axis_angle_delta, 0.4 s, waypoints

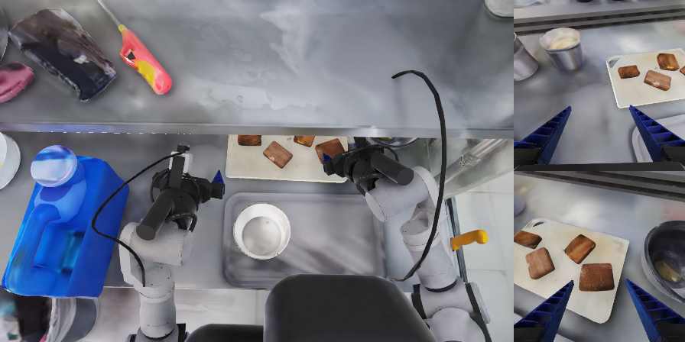R 515 -159 84, 69 26 -68, 34 -94 -1, 89. L 439 213 116, 80 -14 -58, -16 -99 1, 103. Camera 119 57 957, 35 1 -94, 2 -100 0

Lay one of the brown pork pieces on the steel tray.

right position: -0.1 0.8 -0.2; rotation: -0.22 0.01 0.98 2.0; gripper: 9.7
